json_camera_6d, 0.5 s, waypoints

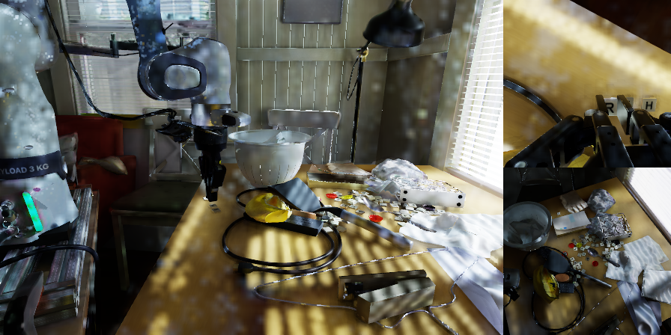R -97 66 726, -3 97 25, -43 -24 87, 17. Camera 315, 1 -96 -27
{"arm": {"position": [-0.097, 0.066, 0.726], "rotation": [-0.904, 0.084, -0.418, -0.426, -0.240, 0.872], "gripper": 0.017}}

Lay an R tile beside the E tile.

{"arm": {"position": [-0.081, 0.097, 0.742], "rotation": [-0.910, 0.103, -0.403, -0.416, -0.246, 0.876], "gripper": 0.000}}
